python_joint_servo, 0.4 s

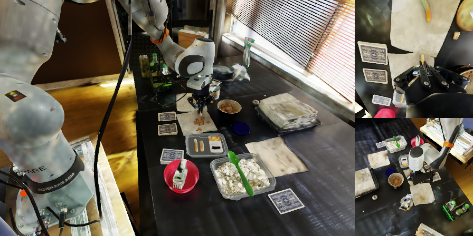R joints 31 40 -19 -111 21 147 106, 600 119 28, 0 0 -100, 95 -31 0, 9. Camera 143 -413 572, 40 65 -65, 84 -54 -2
arm.servo_j([0.540, 0.691, -0.340, -1.945, 0.369, 2.557, 1.853])
arm.gripper.move(0.009)

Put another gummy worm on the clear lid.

arm.servo_j([0.540, 0.593, -0.383, -2.041, 0.354, 2.552, 1.834])
